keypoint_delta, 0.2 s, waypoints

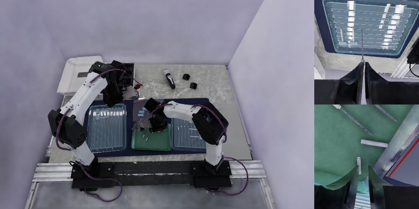R 41 938 403, -20 98 -7, -34 0 94, 17. L -209 749 448, 7 100 2, 16 1 -99, 4. Camera 965, 2 86 52, 100 -3 0

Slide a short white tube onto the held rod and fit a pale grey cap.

R505507494507500498507501498 L500500500499500504501500496
